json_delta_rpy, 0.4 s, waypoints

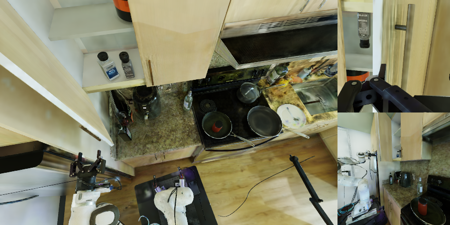R 317 315 719, 98 -20 -2, 20 98 -4, 83. Camera 54 12 1446, 42 -13 -90, -31 -95 0

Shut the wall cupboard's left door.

{"arm": {"position": {"x": -4.2, "y": 1.3, "z": 16.5}, "rotation": {"roll": 2.0, "pitch": -1.6, "yaw": -0.1}, "grip": 0.95}}
